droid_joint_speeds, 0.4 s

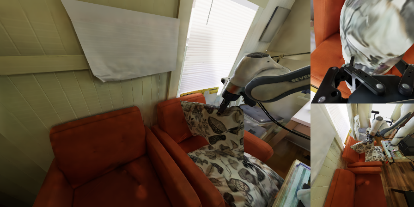R joints -37 -15 44 -144 -5 143 -8, 488 22 195, 18 -20 -96, -30 92 -25, 88. Camera 256 663 548, 73 -45 -52, -50 -86 3

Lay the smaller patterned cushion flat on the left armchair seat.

[-0.01, 0.00, 0.10, -0.01, -0.13, 0.01, 0.16, 0.00]
